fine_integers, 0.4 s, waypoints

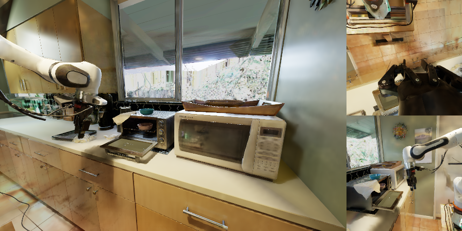R 374 138 218, -21 20 -96, 13 98 17, 57. Camera 127 -543 411, 86 48 -18, 49 -87 0
37425,13765,21827,-1640,-29013,-2727,5733

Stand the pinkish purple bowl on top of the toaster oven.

45847,11092,22394,4513,-32837,-3872,4041
